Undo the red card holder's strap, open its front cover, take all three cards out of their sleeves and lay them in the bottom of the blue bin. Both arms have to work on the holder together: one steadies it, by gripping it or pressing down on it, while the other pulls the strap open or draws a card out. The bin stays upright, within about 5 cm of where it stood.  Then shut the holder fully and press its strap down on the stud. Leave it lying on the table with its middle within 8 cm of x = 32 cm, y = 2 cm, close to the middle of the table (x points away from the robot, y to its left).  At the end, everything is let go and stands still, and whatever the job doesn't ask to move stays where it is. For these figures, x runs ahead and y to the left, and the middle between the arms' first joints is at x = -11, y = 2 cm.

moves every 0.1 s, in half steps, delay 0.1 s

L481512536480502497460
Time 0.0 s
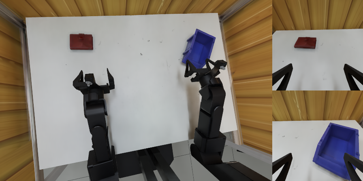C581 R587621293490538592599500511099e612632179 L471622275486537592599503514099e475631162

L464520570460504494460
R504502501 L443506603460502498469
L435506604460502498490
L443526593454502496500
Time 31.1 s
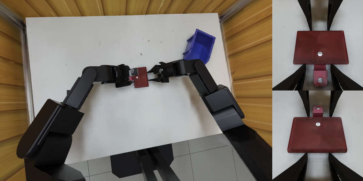C581 R535651276430571490486499599040e623611232 L514649274570571510514501401047e436594213

L489512494
L489514492
L489514492
L491514493
L493512495
L493512495
L493512493
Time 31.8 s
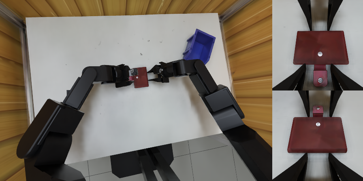C581 R535651276430571490486499599040e622611232 L514649274570570510514501401047e436594213

L493510495
L493510493
L495510495
L497508495
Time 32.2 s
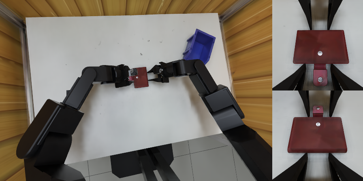C581 R535651276430571490486500599040e622611232 L513650273570571510514500401047e436594212

L502494502
R505500505 L501492504
R505500505 L503492505
R503500505 L508494503
R503498505 L512494504
R503498505 L518496502
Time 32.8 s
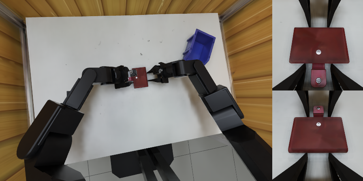C581 R534651275430571490486500599040e622612232 L513651273569572510514500401047e436594212

R503500505 L522496501
R503498505 L520498501
R504500503 L518496501
L518496501
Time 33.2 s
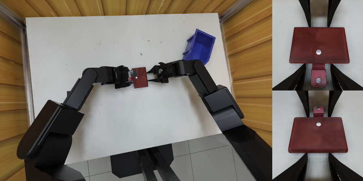C581 R534651275430570490486500599040e622612232 L513651273568572510514500401047e436594212

L518498501
L518498501
L520496501
L516498498
L516498498
L516494498
L520492499
L520490499
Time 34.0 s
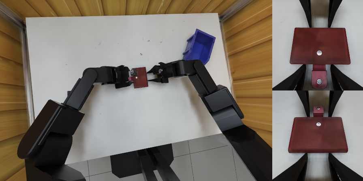C581 R534651275430571490486500599040e622612232 L513651273568572510515500401047e436594212

L522490501
L522478501502502488500
L526466502505502477500
R528492502 L532450502507500467500
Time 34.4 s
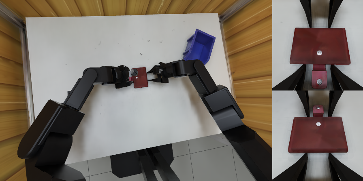C581 R535651276430571490486500599040e623611232 L514650273572568511515499401047e436595212

R552482503 L532444502507500465500
R573472510 L538446503506502475500
R588470520 L539450509504500486500
R566474517 L539456509505502491500
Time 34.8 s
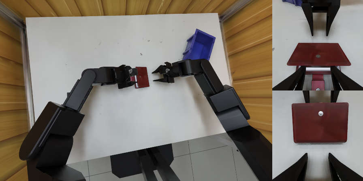C581 R545648276430570488485501599040e630609231 L520642273582556511515498401047e437596211

R559472514 L545462510505502495500
R563464513e554460503 L548466515
R564468519e554456505 L549468511505502495500
R544480516505500495500 L557474512505504495500
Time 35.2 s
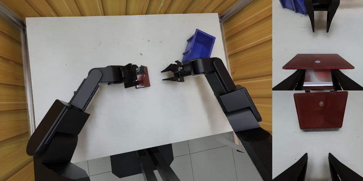C581 R554644277429570488486502599040e637605230 L527640274583555512516497401047e440598213

R507488505 L560486516
R494492499 L570498516
R494492501 L568510518
R494490501 L505504511503500505500
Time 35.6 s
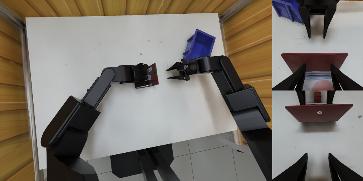C581 R559644278431572490486501599040e641601231 L542640275584553511514498401047e446601216

R496490501e507488507 L447492501501498510500e470488486
R496492501e509486509 L427486502503498510500e457482478
R502496502 L427478504503498506500
R509500505 L437476499503498506500
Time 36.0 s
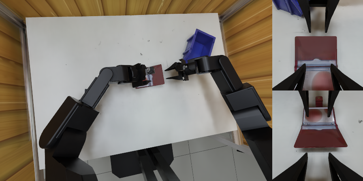C581 R556642278430570489484500599040e641600232 L533642274580559510514498401047e444600215

R510500503 L446474498503500506500
R506502503 L447488503503498506500
R502500502 L459498504505498507500
L467498505505500505500
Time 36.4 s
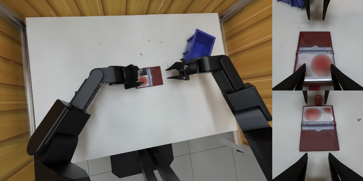C581 R558642278430571489485500599040e641600232 L525642272577563510515497401047e440597212

L471496506503500505500
Re507488505 L477500509
Re509488505 L485504508
R504500499 L487506508
